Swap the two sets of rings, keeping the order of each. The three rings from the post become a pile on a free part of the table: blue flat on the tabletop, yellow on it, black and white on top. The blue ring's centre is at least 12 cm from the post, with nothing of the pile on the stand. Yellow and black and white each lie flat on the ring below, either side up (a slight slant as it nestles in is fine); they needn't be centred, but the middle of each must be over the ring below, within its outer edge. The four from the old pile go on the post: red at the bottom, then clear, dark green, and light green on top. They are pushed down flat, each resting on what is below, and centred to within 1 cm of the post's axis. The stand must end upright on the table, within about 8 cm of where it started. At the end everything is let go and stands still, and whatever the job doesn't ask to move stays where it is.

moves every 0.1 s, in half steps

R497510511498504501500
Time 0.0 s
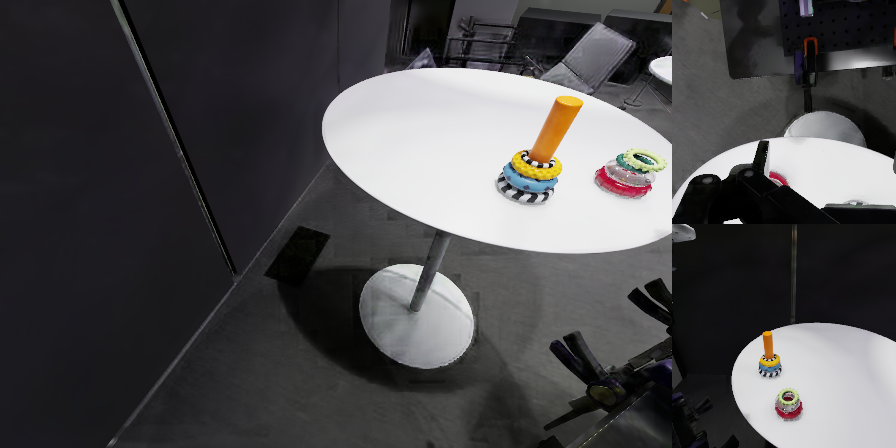C546 R640517307523597495407520469088e666450198

R494518521495510504500
R489538544490518508500
R485552562487528511500
R486548559486526509500
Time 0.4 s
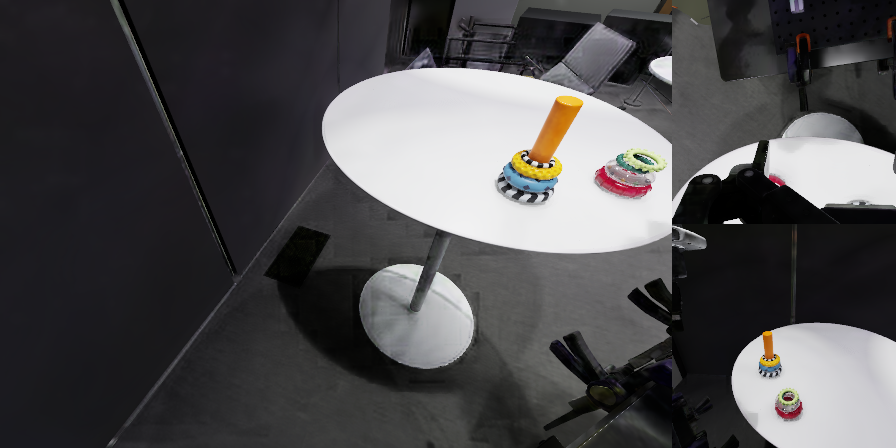C546 R639522311519598491405517475088e664446204

R485550568482528510500
R480550574482532510500
R479548577482532510500
R479552583480534511500
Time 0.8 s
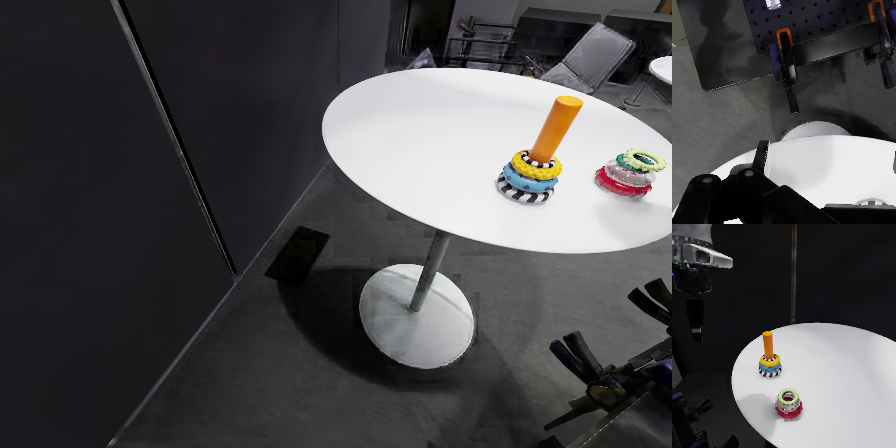C546 R637530319513597481401510486088e659438218

R478556585480534511500
R479554583480534511500
R480556585480534511500
R480558587480534511500
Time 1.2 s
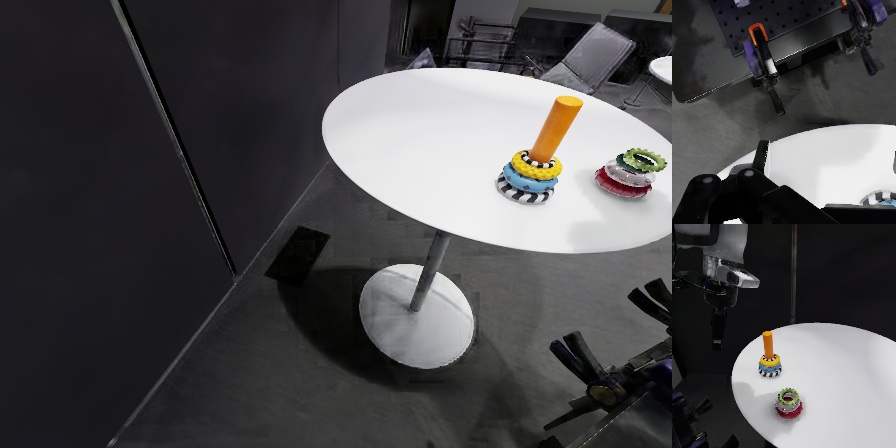C546 R634538329504596471400504501088e654434237

R482554584482534510500
R480556587482534510500
R479558589482534510500
R480554585484532509500
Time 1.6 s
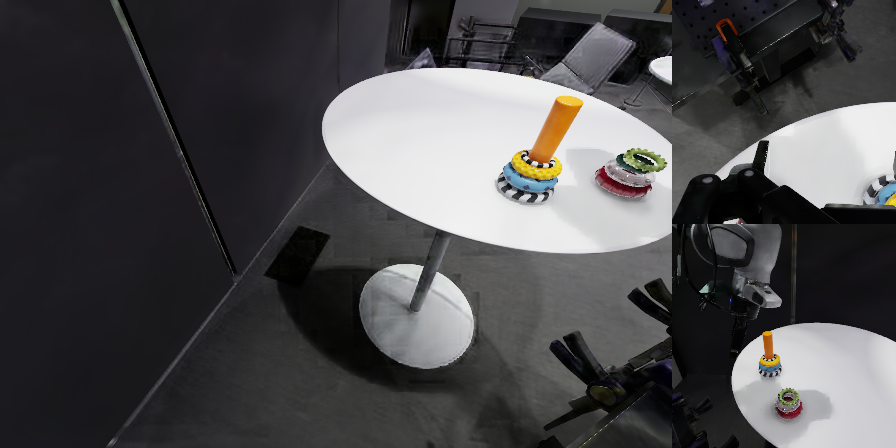C546 R631547339493593463401499516088e651434255

R480558587482534508500
R481560589482534508500
R482556586482532508500
R482558586482532510500
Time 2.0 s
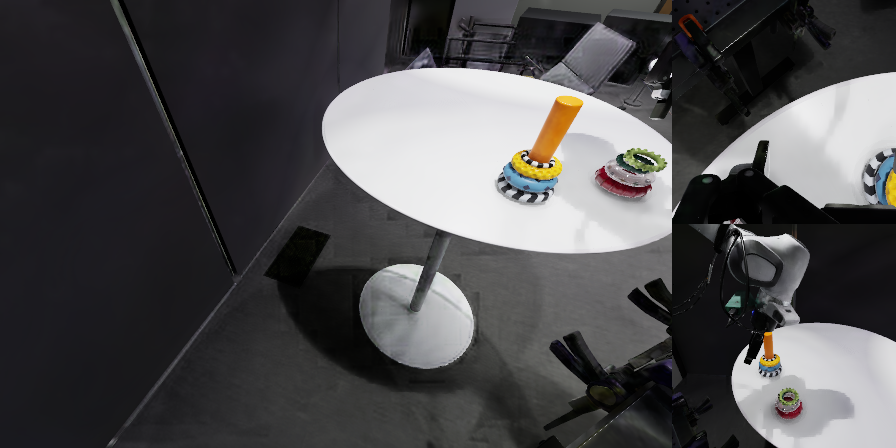C546 R628556349483589458405496531088e648438273

R482558586480534511500
R483552582480532511500
R483552582480532509500
R480552580478534509500
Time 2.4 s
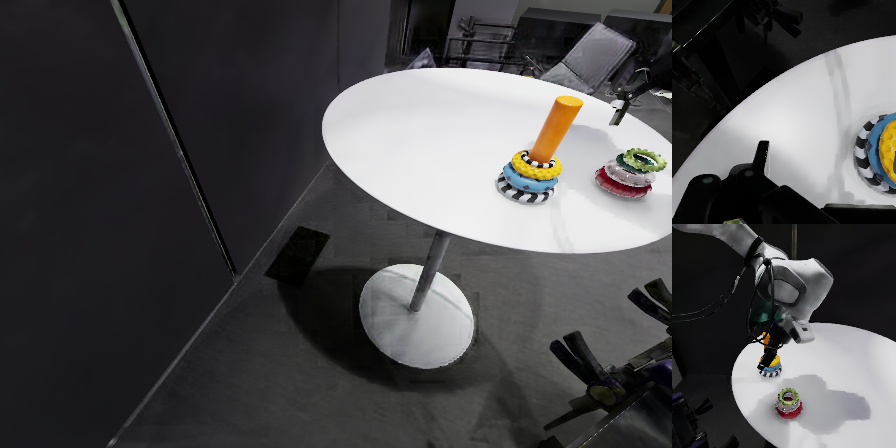C546 R625565360471585455411494546088e646445288

R480548574478530509500
R480552574477532512500
R479554577475536513500
R483542563478530511500
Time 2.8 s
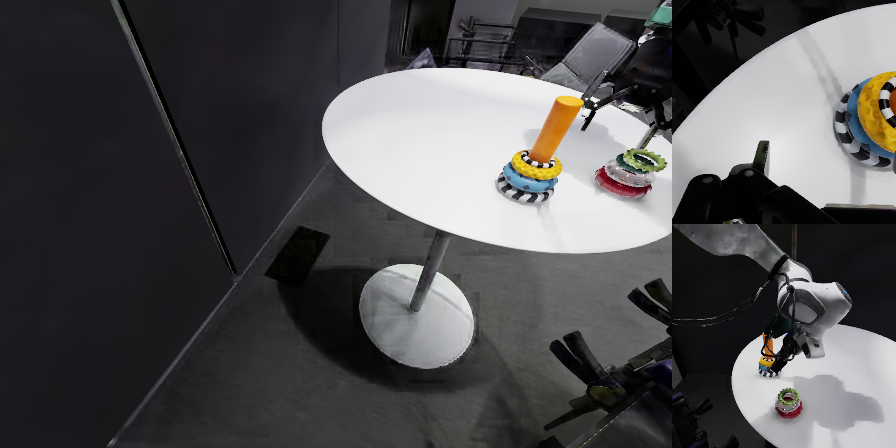C546 R623573368461580453419494558088e646453299

R480546561477532512500
R477546558475536515500
R479530545480528511500
R479534539482524510500
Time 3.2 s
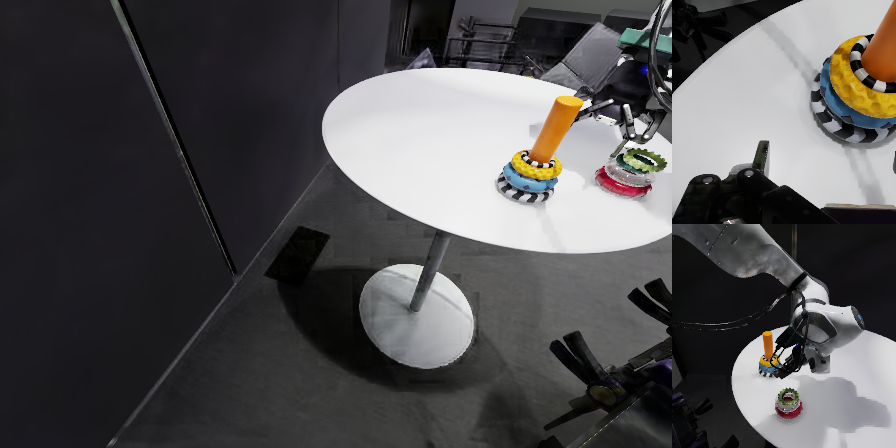C546 R620582376449572454430496571088e648463310

R477530533486518509500
R474528530488516508500
R475524527487514506500
R482514521489512506500
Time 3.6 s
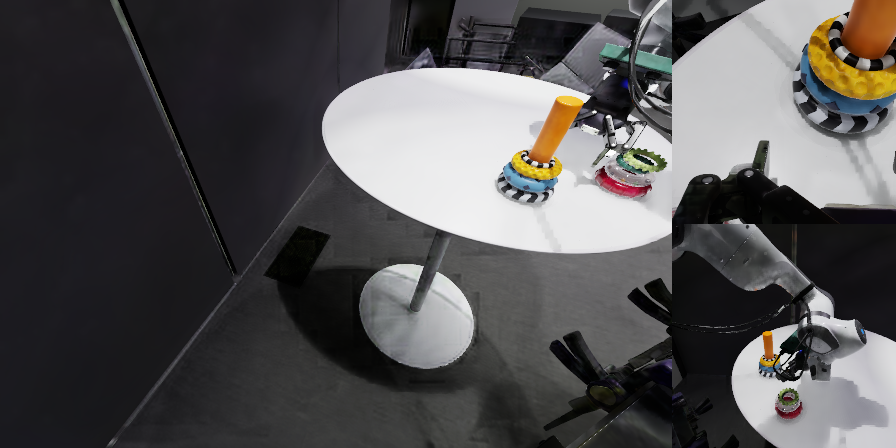C546 R618588379444569455435498576088e648469314

R484510516491512505500
R487506511491510505500
R486506509491510505500
R485506507491510505500
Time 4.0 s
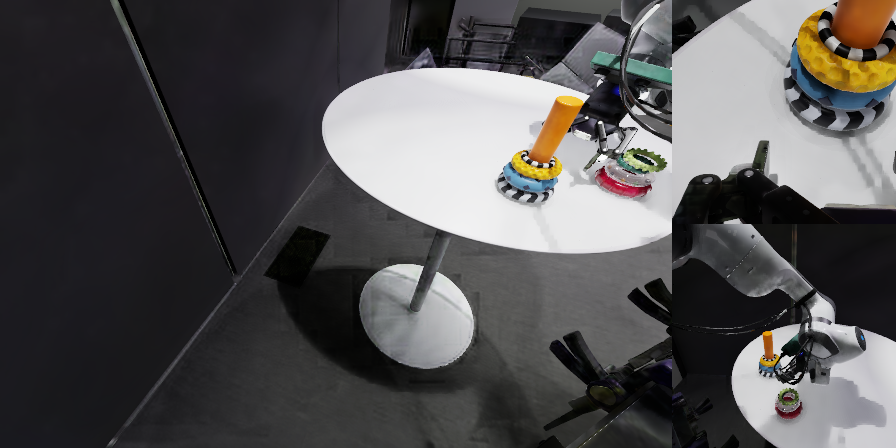C546 R616591380442567455438499578088e649472316

R485508507493510504500
R485508507494510506500
R488504508495510504500
R492500509495508504500
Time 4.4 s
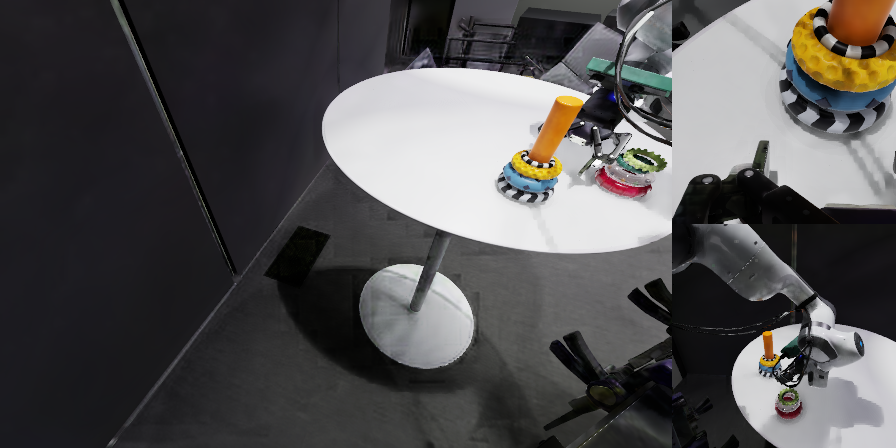C546 R615593379439565455440500580088e649473317

R495496510497506503500
R495494510497506503500
R495494510499506503500
R495494510
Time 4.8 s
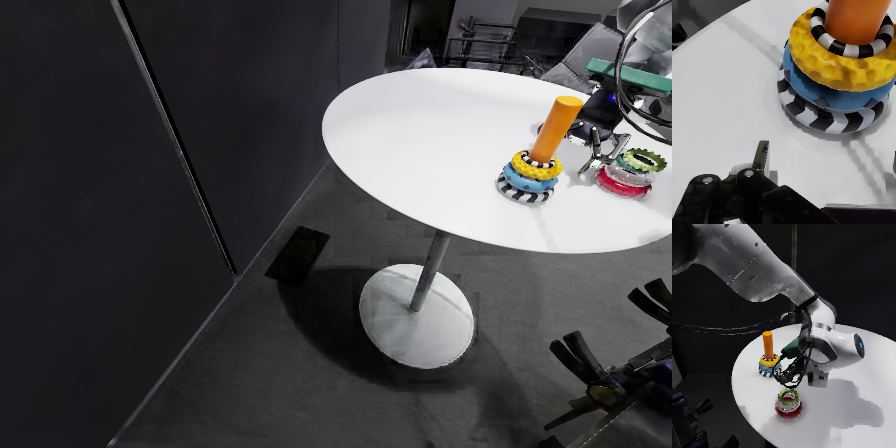C546 R614593380438565455441500581088e649474317

R497494509
R498496507
hold
hold
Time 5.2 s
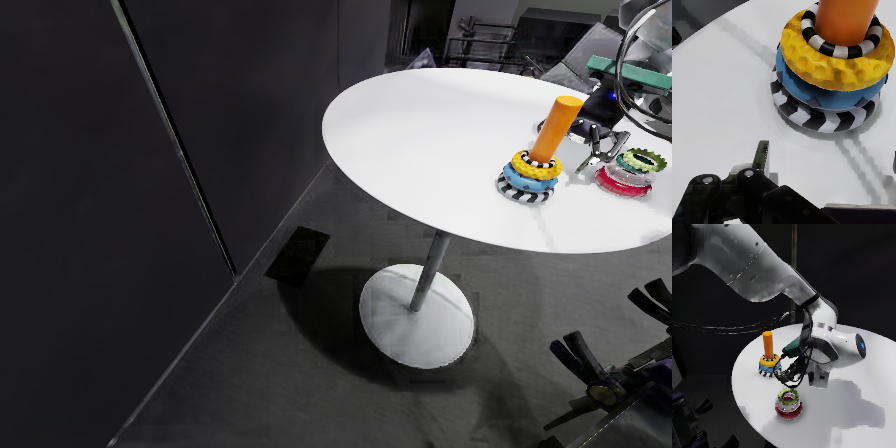C546 R614592381437564456443499582088e650474317

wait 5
R491498492500502500500
R481498487500506500500
R477498482499508498500
R482500483499506498500
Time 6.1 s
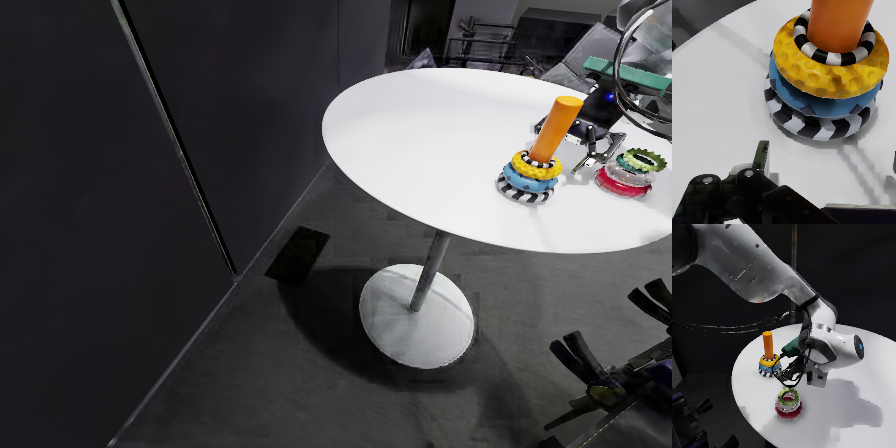C546 R612592381435563457444500583088e650474317

R485502482501506496500
R487502481503508495500
R485504482503508495500
R484502478503508497500
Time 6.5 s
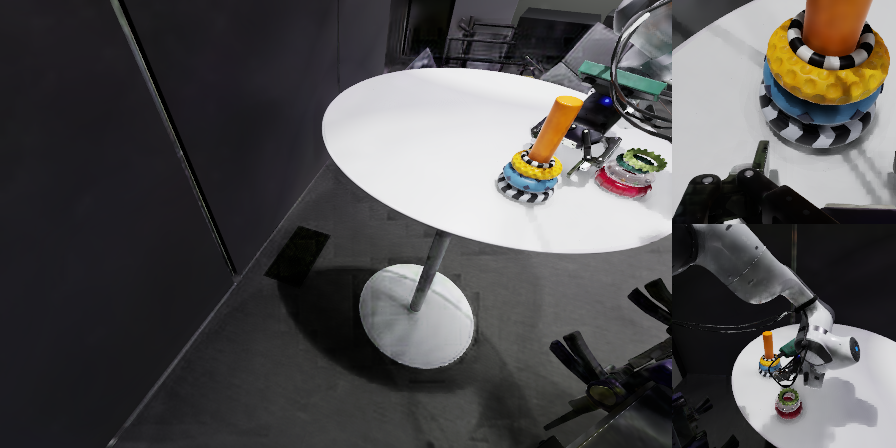C546 R609594380434562458447500585088e649473317

R484502478503508497500
R489500480503506495500
R494496483503504495500
R499494485503502495500
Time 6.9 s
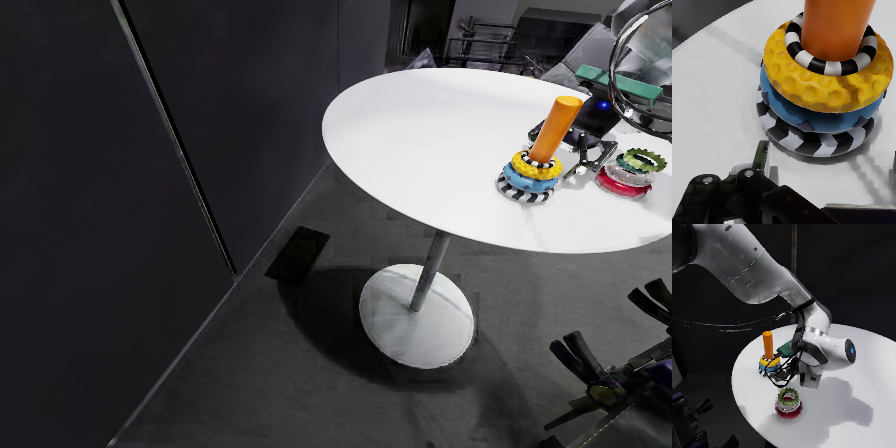C546 R608595379433562460449500586088e649473316

R500492487503502495500
R500494487504502494500
R500494487504502494500
R500494487
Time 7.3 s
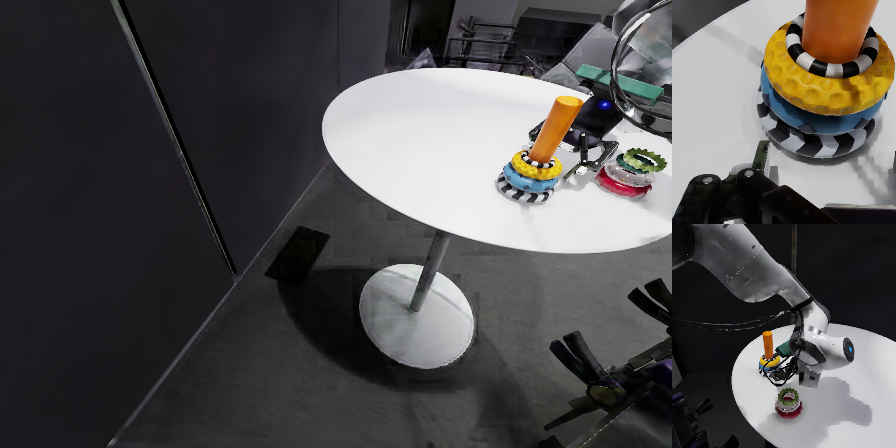C546 R608595378434564461449500586088e648471315

R501494489
R502496493
R504500499
R504504501
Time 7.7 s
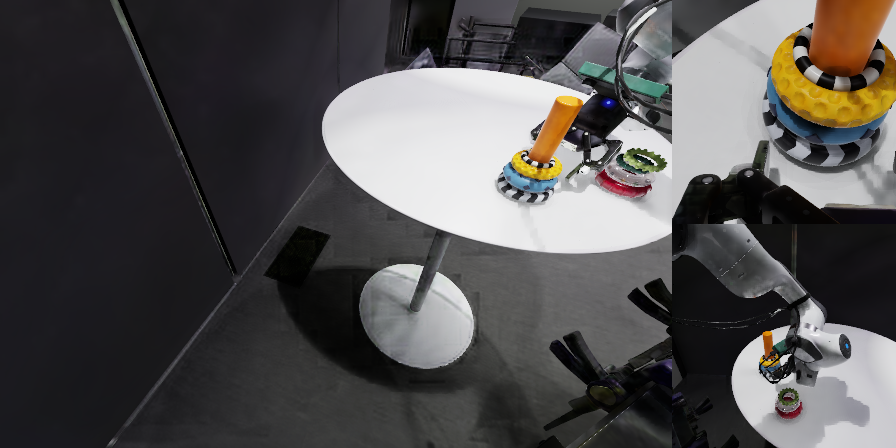C546 R607593377434565461450500586088e648469314

R503504503
R501504504
R499504504
R499504503
R499504503
R499504504
R499504504
R501504504
R501504504
R499504504
R499504504
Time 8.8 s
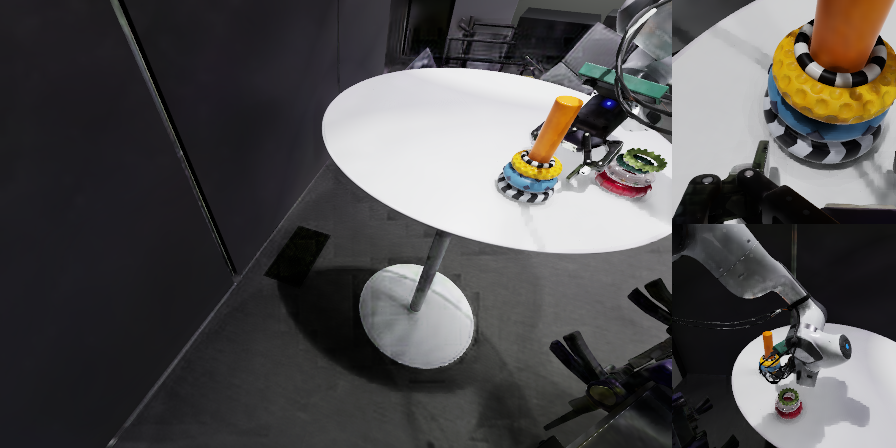C546 R608594377434565462450500587088e648469314

hold
hold
hold
hold
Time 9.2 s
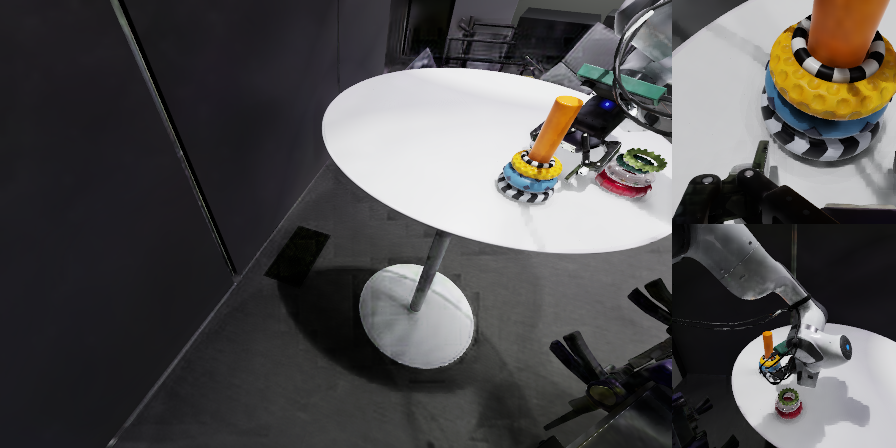C546 R608594377434565462450500586088e647470314

R499496498
R499496498
R489496491
R478496484
R470496478
R468498475
R472498473
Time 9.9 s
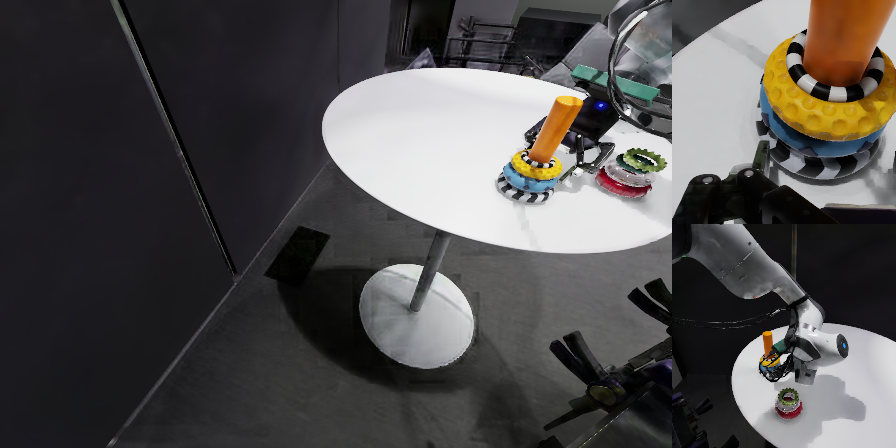C546 R604594376434564460449500586088e646470314

R482496478
R487494481
R487492481
R485490482
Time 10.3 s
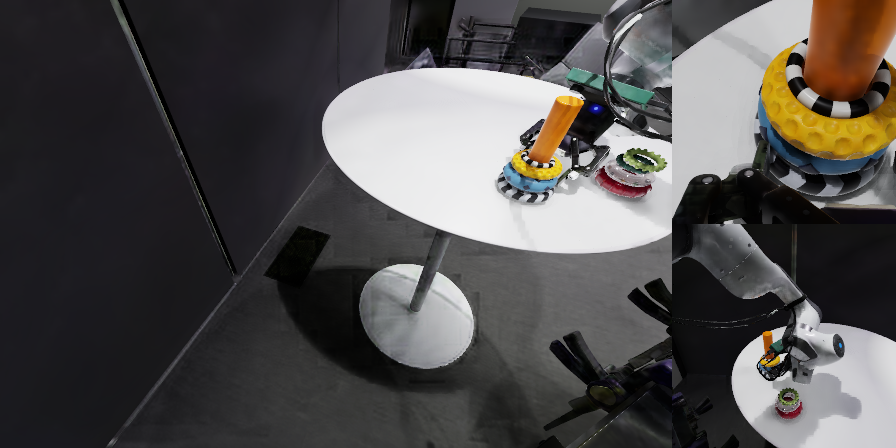C546 R602595375434564460448500586088e645470314

R483490480
R485490482
R490490482
R495490485
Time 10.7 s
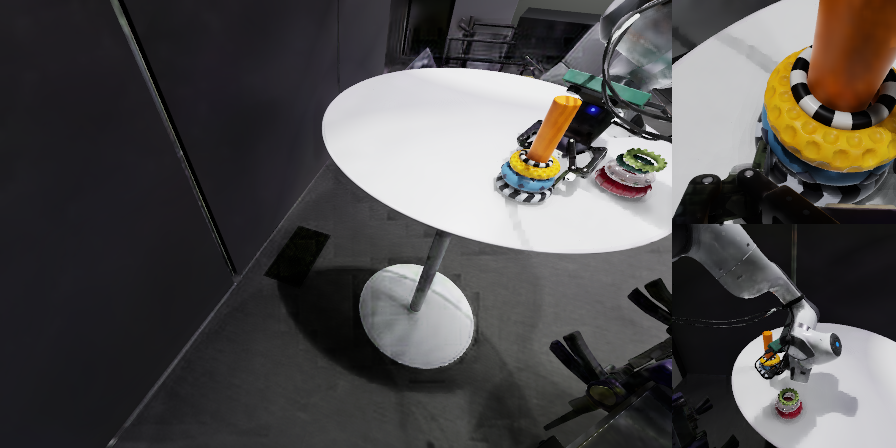C546 R600595374434564460448500586088e644469314

R498490488
R498490488
R498490488
R498490488
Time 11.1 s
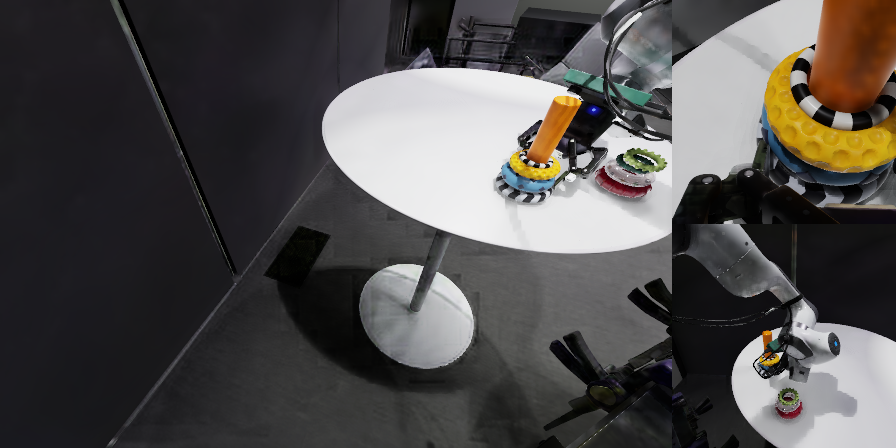C546 R599595373434564461449500586088e644468313

R499490492
R501492496
R502496499
hold
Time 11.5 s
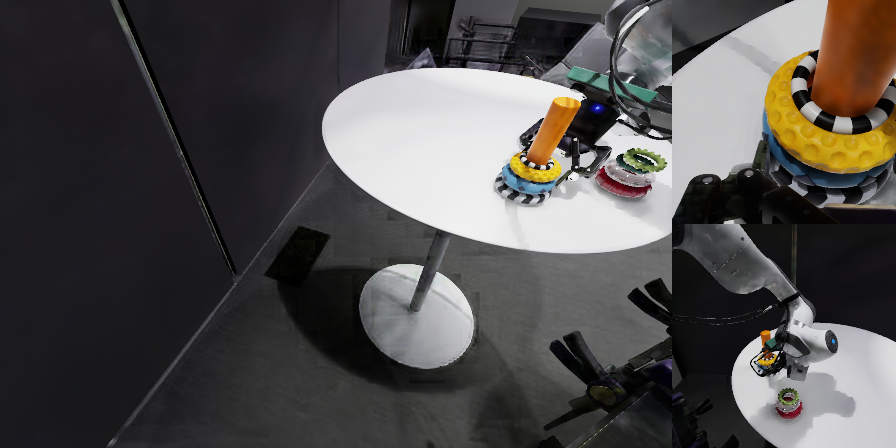C546 R599594372434565461449500586088e644466312

hold
hold
hold
hold
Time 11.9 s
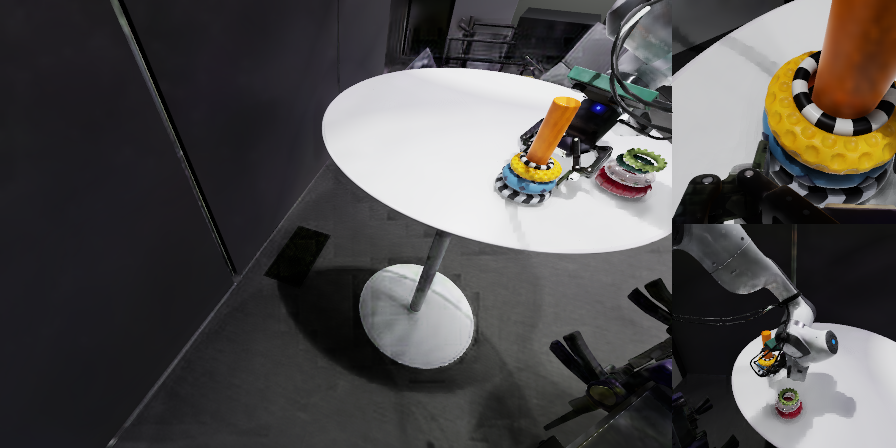C546 R599593372434565462449500586088e645466311

hold
hold
hold
hold
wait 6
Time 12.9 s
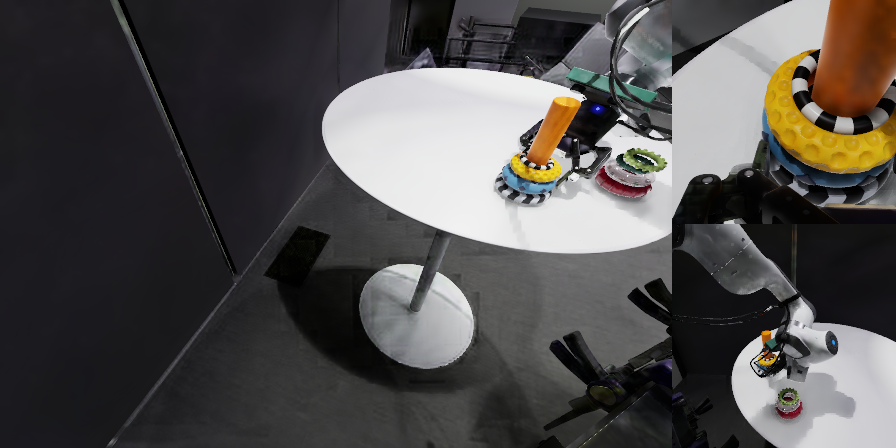C546 R599594372434565462450500586088e645466312

hold
hold
hold
hold
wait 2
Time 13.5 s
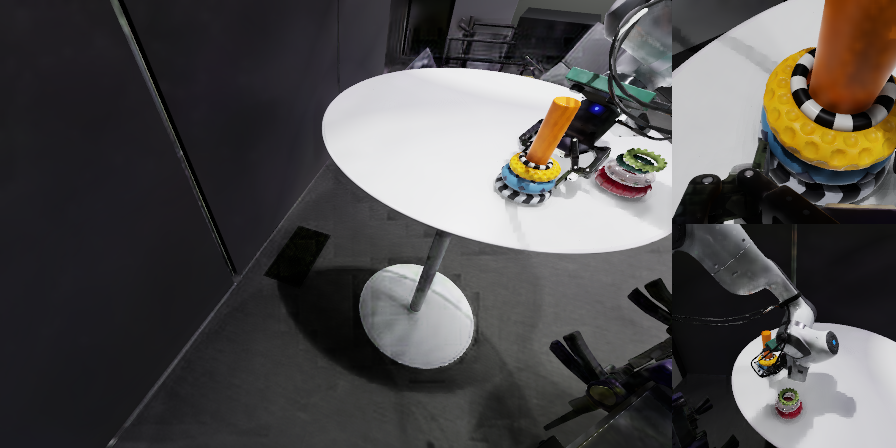C546 R599594372434565462450500586088e645467312

R499498498498500501460
R499498498498500501460
R499498498498500501460
R499498498499500503460
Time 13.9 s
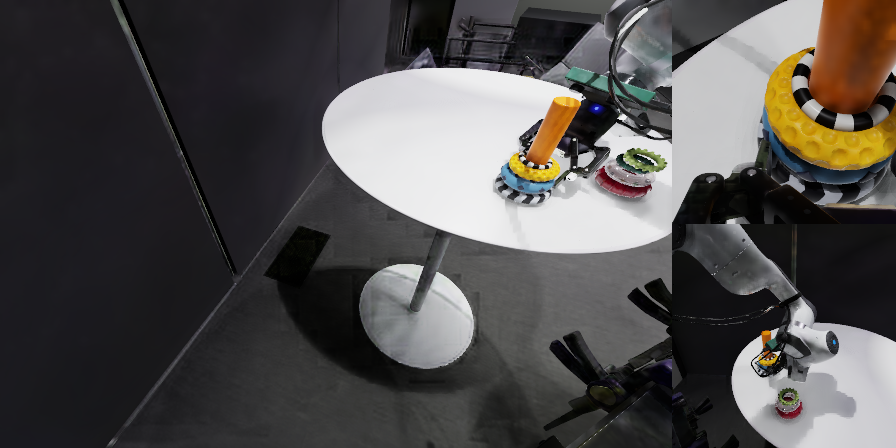C546 R599594372434565462450500587086e645467312

R499498498499498503460
hold
hold
hold
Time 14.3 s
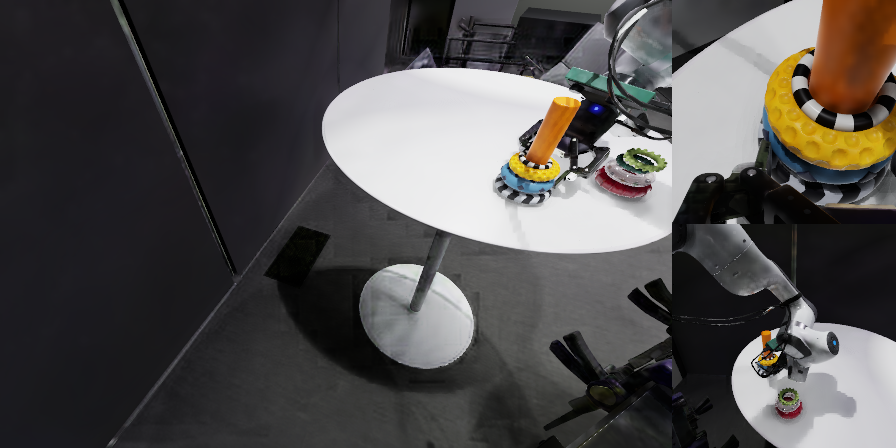C546 R599594372434564461450500586086e645467312

hold
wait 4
R504484492
R506468487
R508440485
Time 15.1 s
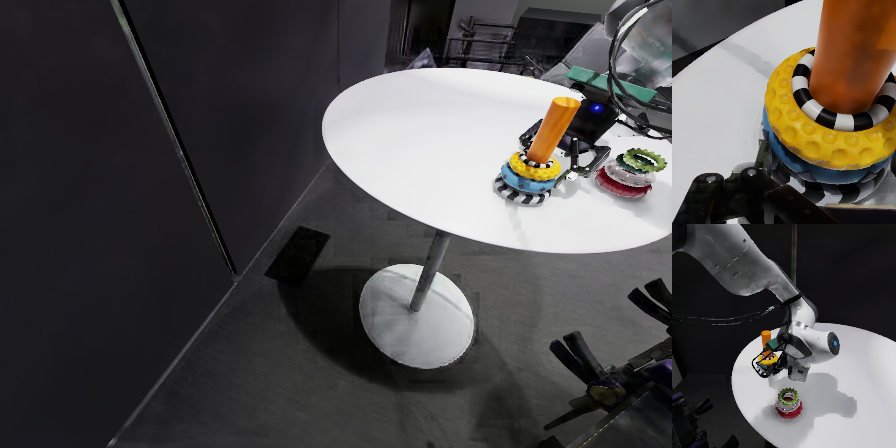C546 R599593372433563460449500586086e645466312

R509414482
R509392482
R510382480
R510378480500502494490
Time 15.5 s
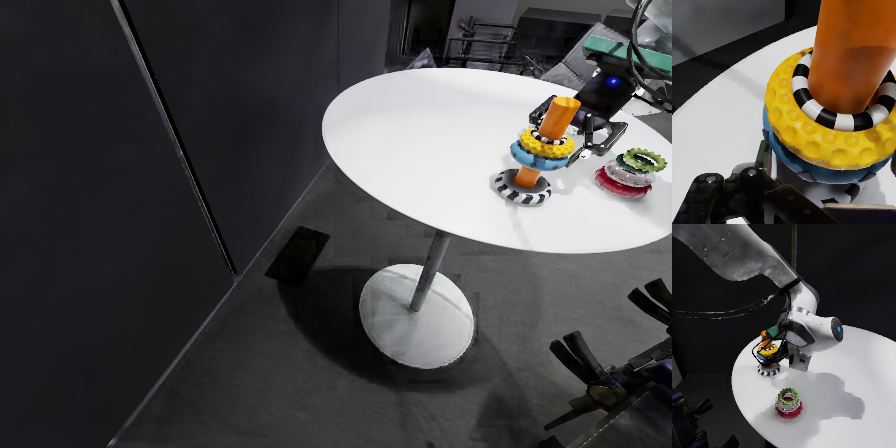C546 R599579373433562460448498586086e646460307

R509380478500504494490
R511384477500504494490
R511386477500504494490
R510392480498502494490
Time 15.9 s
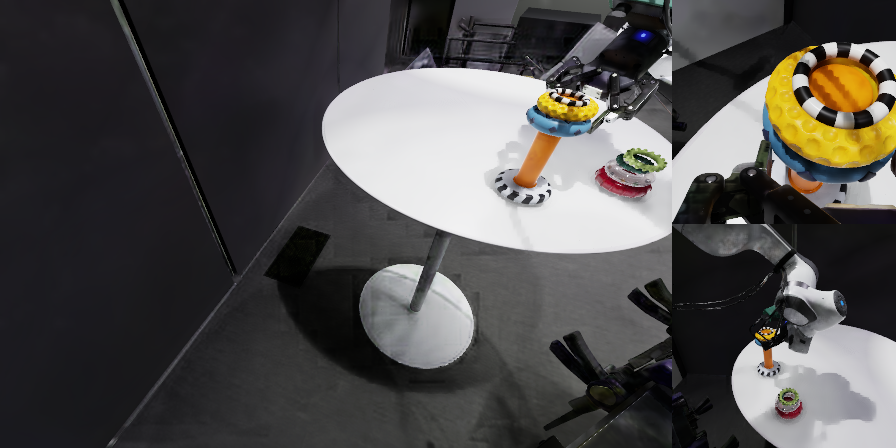C546 R599562373433563461448498586086e647453299

R509396482498502494490
R505412490498502494490
R504428499498504494490
R504454501498504494490
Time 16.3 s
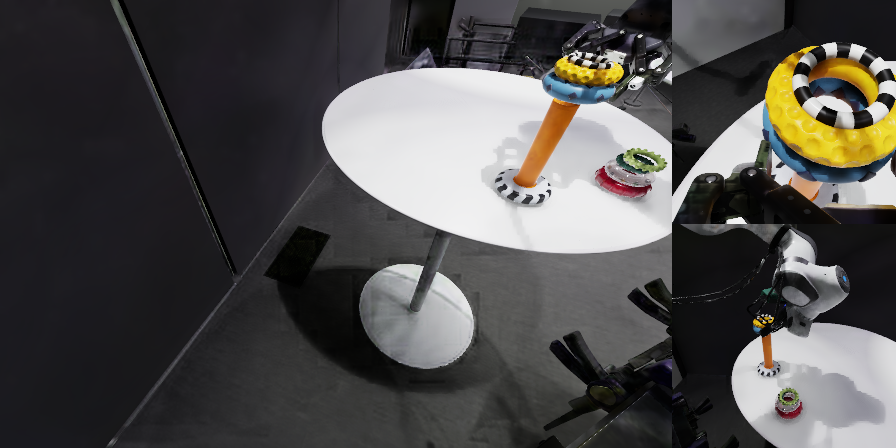C546 R599549372433563461449499586085e648448294

R504476499
R505490496
R506496494
R506496494
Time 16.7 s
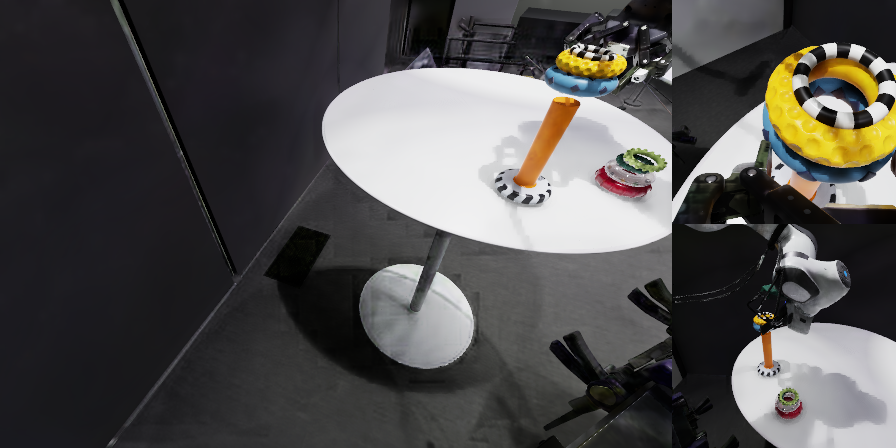C546 R599547373433563461449499586085e648448293

R507496496
R505496496
R503496495
R499496496
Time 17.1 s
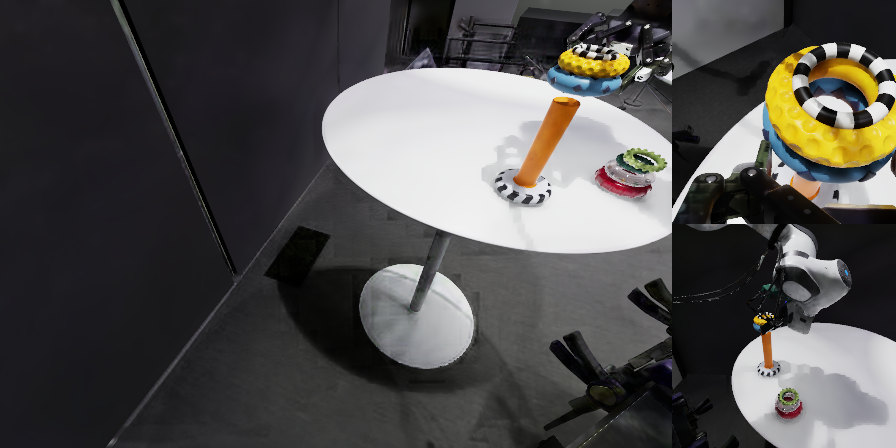C546 R600547373434564461450500586085e648448293

R496498495
R496500495
R499502496
R501504497
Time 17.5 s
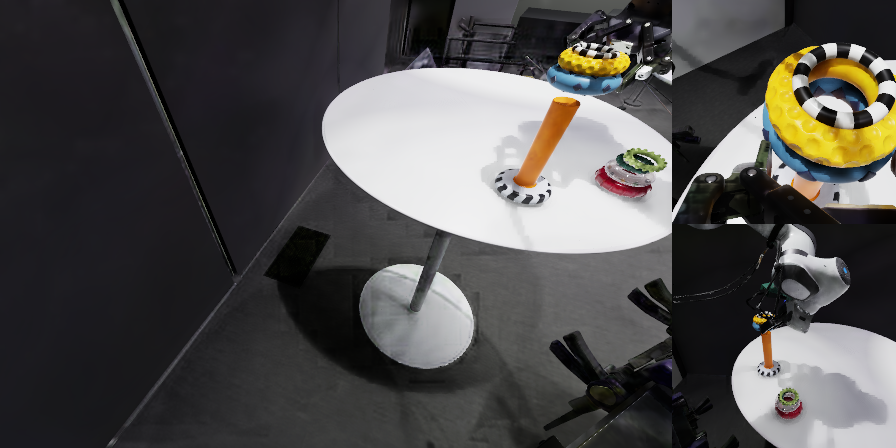C546 R599547372434564461450501586085e647447292

hold
hold
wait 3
R482496510
R468490517
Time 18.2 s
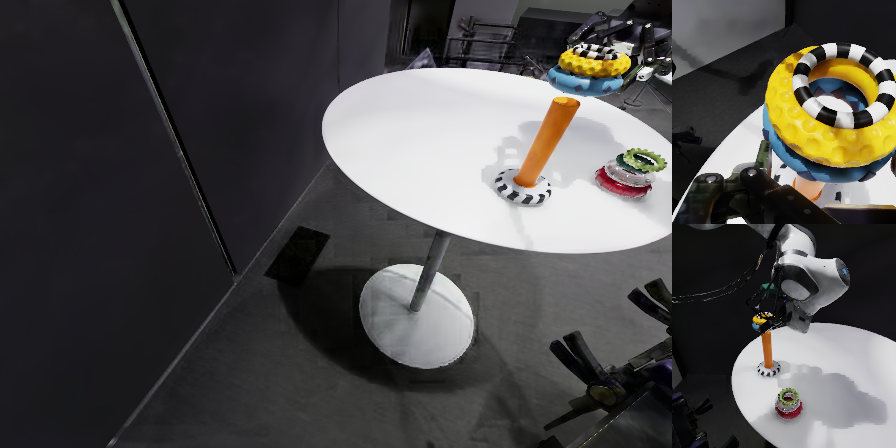C546 R599547372434564461449501586085e647447292

R441488530
R420486546503504501490
R427490546
R421508554501506502490
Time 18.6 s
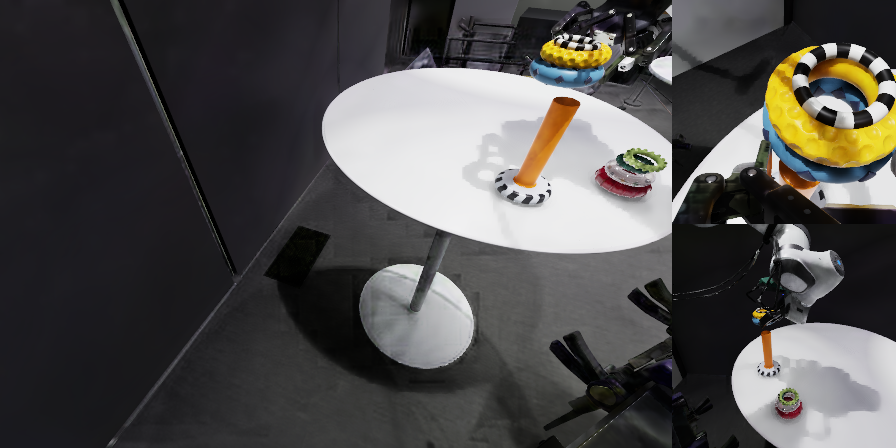C546 R592544374435565461449500586085e645447292

R418524559499508503490
R412534565497508505490
R410552566497508505490
R414566565497508505490
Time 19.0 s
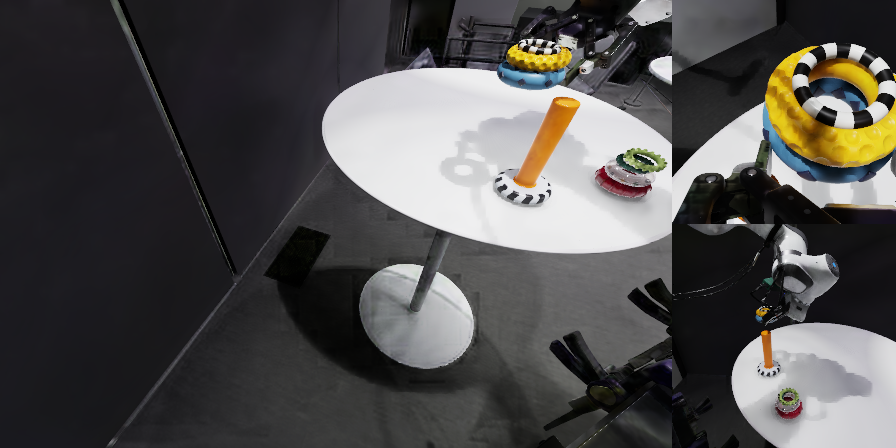C546 R580548379435566462450500587085e642452297

R418574563497508505490
R427582558497508505490
R434588556499508504490
R437590552499508504490
